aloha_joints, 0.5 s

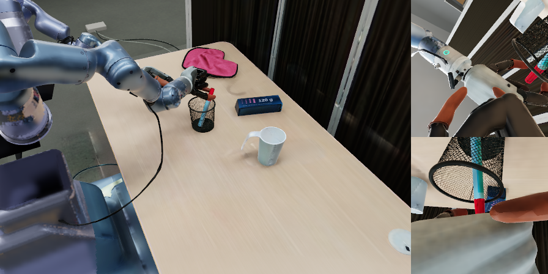R joints 95 -125 -17 -23 -53 32 -61, 526 121 121, 68 -23 -69, 19 97 -14, 41, tips -7 96 120, -18 129 143, -21 86 87, -36 86 75, -51 88 65. L joints -7 -101 -49 -86 21 5 4, 405 153 160, 47 -80 38, 78 18 -59, 36, tips 26 90 117, 47 122 137, 40 78 84, 51 81 67, 66 79 55. Camera 107 -793 812, 30 69 -66, 92 -40 0
[-0.129, -1.769, -0.851, -1.503, 0.363, 0.088, 0.064, 0.35, 0.026, 0.090, 0.117, 0.047, 0.122, 0.137, 0.040, 0.078, 0.084, 0.051, 0.081, 0.067, 0.066, 0.079, 0.055, 1.657, -2.189, -0.298, -0.404, -0.923, 0.562, -1.060, 0.41, -0.007, 0.096, 0.120, -0.018, 0.129, 0.143, -0.021, 0.086, 0.087, -0.036, 0.086, 0.075, -0.051, 0.088, 0.065]

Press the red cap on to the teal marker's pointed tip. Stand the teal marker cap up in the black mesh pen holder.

[-0.129, -1.769, -0.851, -1.503, 0.363, 0.088, 0.064, 0.40, 0.026, 0.091, 0.116, 0.047, 0.122, 0.137, 0.040, 0.078, 0.084, 0.051, 0.081, 0.067, 0.066, 0.079, 0.055, 1.850, -1.795, -0.163, -0.984, -0.643, 0.612, -1.386, 0.48, -0.007, 0.096, 0.120, -0.018, 0.129, 0.143, -0.021, 0.086, 0.087, -0.036, 0.086, 0.075, -0.051, 0.088, 0.065]
